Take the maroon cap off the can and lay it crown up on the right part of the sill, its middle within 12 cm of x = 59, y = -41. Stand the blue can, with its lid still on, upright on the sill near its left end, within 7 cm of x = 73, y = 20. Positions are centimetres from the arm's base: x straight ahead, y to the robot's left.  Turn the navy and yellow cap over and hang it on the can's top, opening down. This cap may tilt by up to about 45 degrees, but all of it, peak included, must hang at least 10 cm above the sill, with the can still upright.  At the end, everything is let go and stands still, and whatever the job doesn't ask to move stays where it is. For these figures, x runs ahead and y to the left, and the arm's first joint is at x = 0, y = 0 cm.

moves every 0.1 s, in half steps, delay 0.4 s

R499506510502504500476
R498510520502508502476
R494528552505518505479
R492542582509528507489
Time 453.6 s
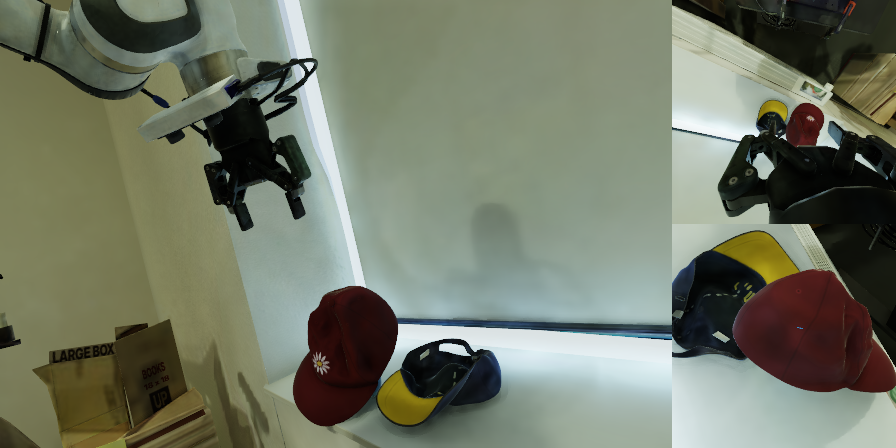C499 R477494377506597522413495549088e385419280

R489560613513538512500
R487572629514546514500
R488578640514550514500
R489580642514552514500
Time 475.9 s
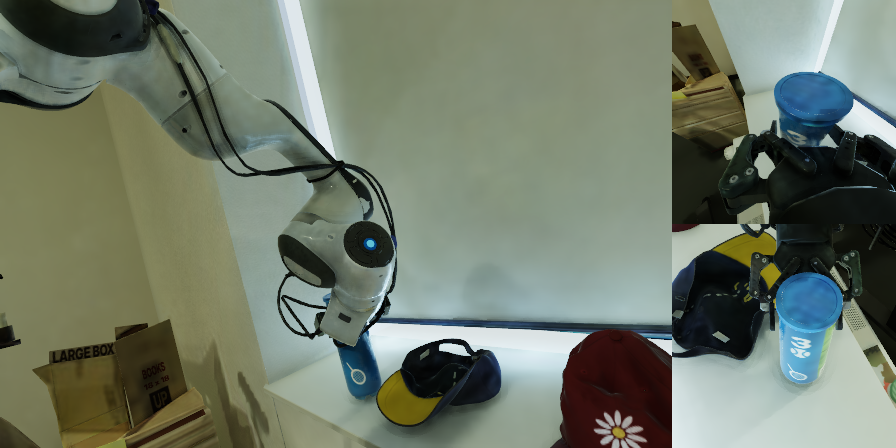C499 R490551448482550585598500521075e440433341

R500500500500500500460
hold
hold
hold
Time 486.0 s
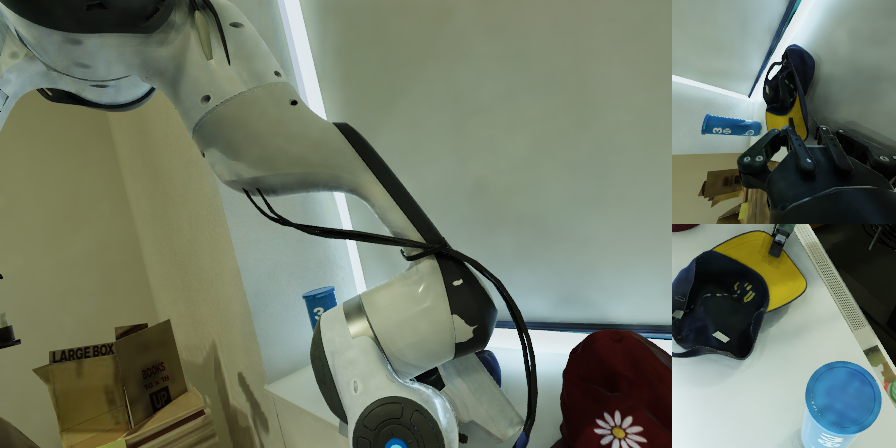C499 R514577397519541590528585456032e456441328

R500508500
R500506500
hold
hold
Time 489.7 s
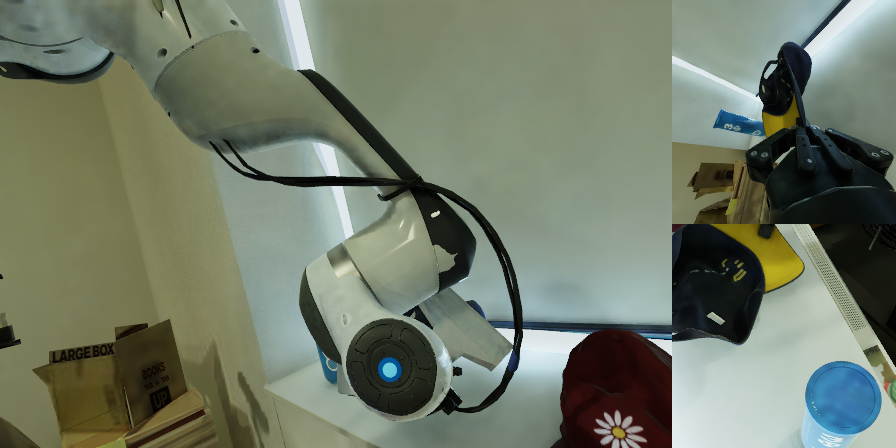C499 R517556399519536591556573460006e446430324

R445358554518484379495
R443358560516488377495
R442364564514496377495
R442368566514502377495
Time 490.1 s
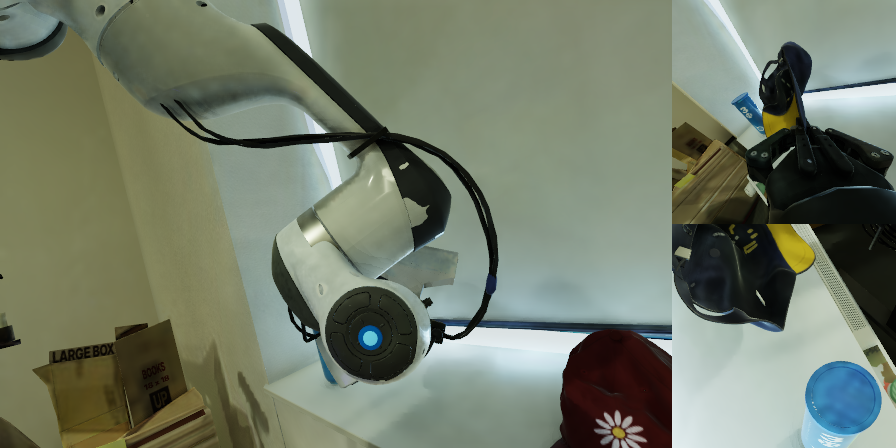C499 R512536403517519597592531477006e437424320

R435394573512508377495
R428418582512514377495
R421450591510520378495
R420472597508524380495
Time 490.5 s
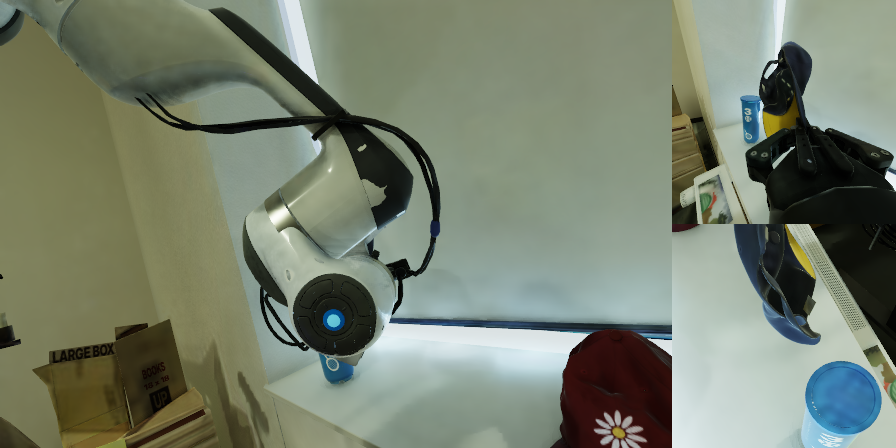C499 R506518414518503598595473484006e429420320

R427496594505528386495
R437510591504532394495
R453522575505530410495
R468526563503530422495
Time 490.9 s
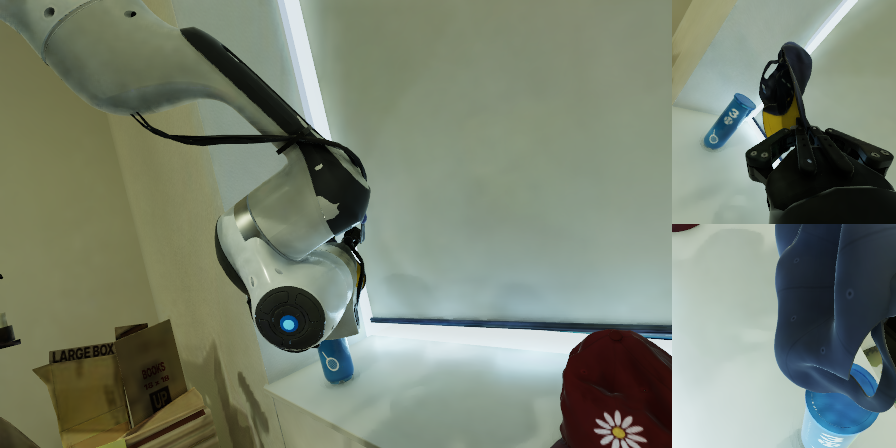C499 R495508428520487597561424477006e425420323

R487520545503524442495
R500512532505520456495
R510502519505514472495
R513496510506510483495
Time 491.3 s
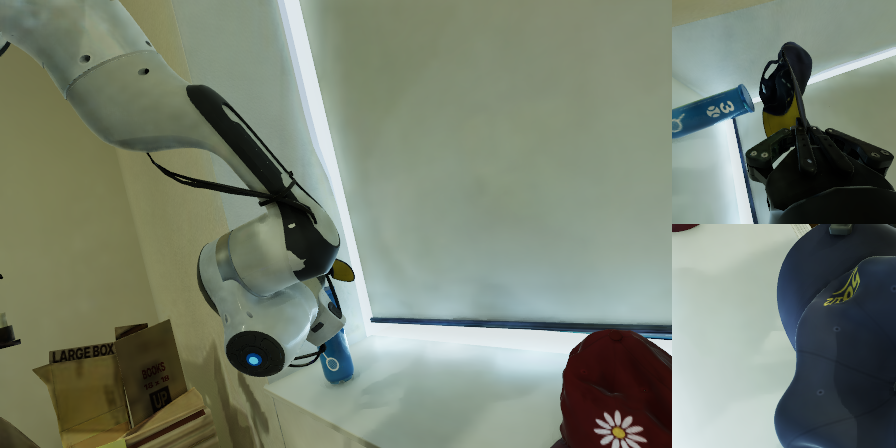C499 R483510441522477595517405473006e427422330

R513492506505508491495
R512490503505508493495
R512492501505508493495
R510492501505506493495
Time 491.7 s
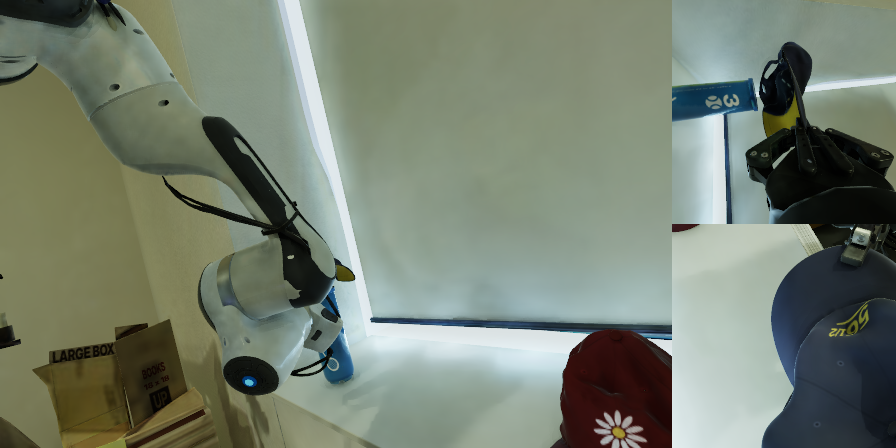C499 R482512445523474594501404473006e430425335

R506494503505504495495
R504498502
hold
hold
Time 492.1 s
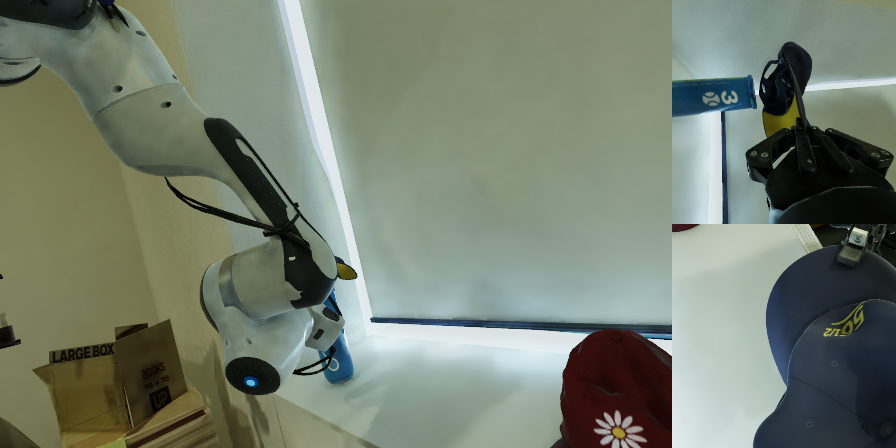C499 R483511445524472593498404472006e431426335

hold
hold
hold
hold
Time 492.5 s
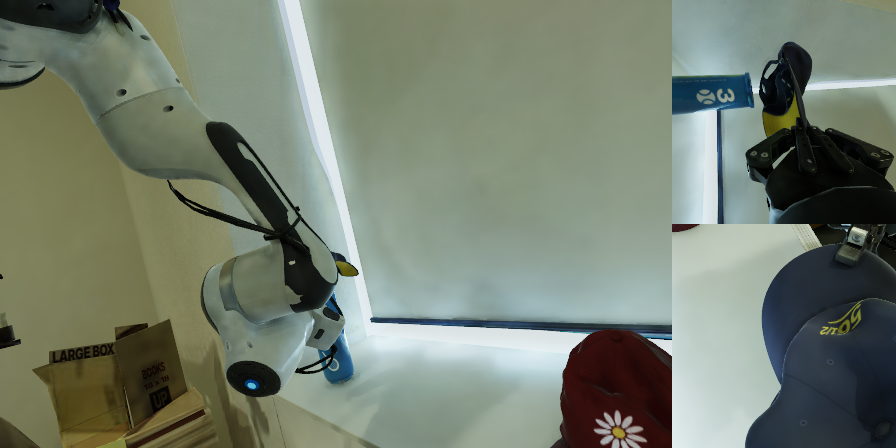C499 R483511445525471592496404471006e431426336

hold
hold
R498504500
R498510500
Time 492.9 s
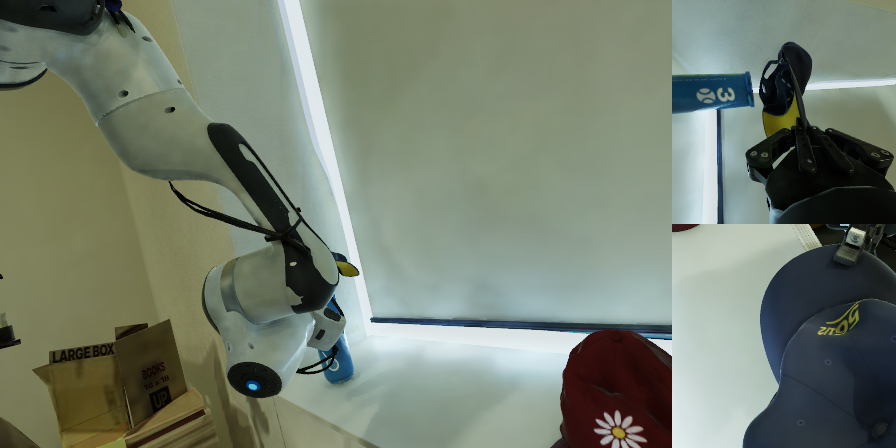C499 R483512445525471592496404471006e432427336

R498526500502500502495
R498540500502502504495
R498556500
R500564502
R502562504e552540520
R504556504e552540516
R505546505
R506538503
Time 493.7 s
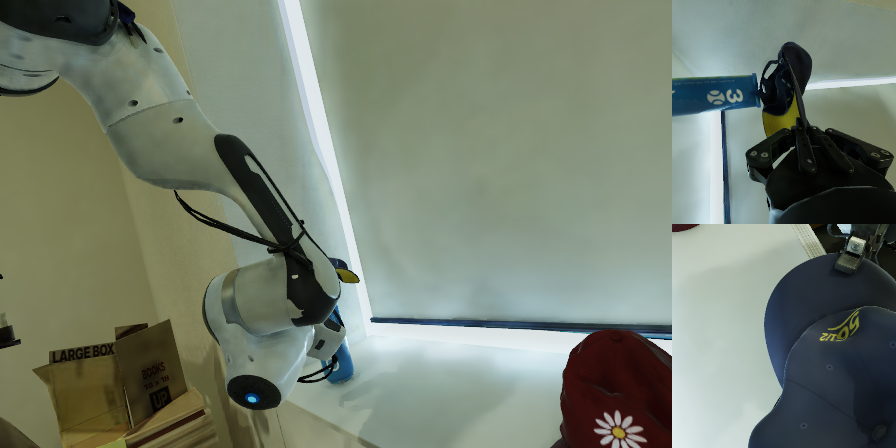C499 R482517445526471592498405470006e435429339

R502530502
R500524504
R498516504
R498510502e532514484
